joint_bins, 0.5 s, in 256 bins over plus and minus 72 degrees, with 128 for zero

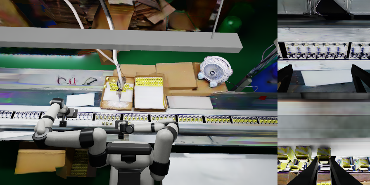R joints -34 20 -91 -104 -89 7 -76, 305 91 -11, 45 1 -89, -1 100 0, 17. L joints -43 84 -54 -92 -103 -61 8, 308 479 119, 0 1 -100, -1 100 1, 89. Camera -111 -29 1288, 48 -1 -88, 2 -100 2

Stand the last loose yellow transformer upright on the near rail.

128 128 128 128 128 128 128 80 128 128 128 128 128 128 128 93
